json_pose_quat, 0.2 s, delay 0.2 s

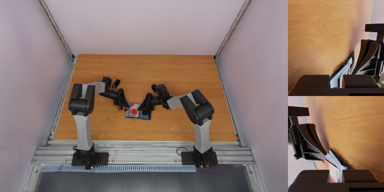R 295 35 27, 9 89 -46, -8 -45 -89, 0. L 323 111 14, -8 -86 -50, -7 -49 87, 0. Camera -141 14 947, 50 -1 -86, -1 -100 1
{"right": {"position": [0.295, 0.035, 0.027], "rotation": [0.521, -0.851, 0.057, -0.019], "gripper": 0.000}, "left": {"position": [0.323, 0.111, 0.014], "rotation": [0.501, 0.864, -0.052, -0.017], "gripper": 0.000}}

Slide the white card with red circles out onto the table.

{"right": {"position": [0.293, 0.032, 0.037], "rotation": [0.513, -0.856, 0.059, -0.024]}, "left": {"position": [0.316, 0.120, -0.013], "rotation": [0.455, 0.888, -0.057, -0.025]}}
